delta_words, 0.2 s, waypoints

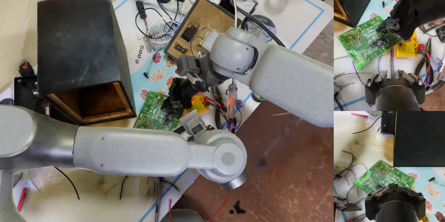R -13 703 253, -54 84 -11, -21 0 98, 0. L 85 729 177, -3 93 37, 84 -18 51, 32. Camera 754, 0 94 33, 100 0 0

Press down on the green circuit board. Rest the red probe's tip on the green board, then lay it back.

R right 2 down 4 away 1 L left 1 down 4 away 1 ccw 1 close 1
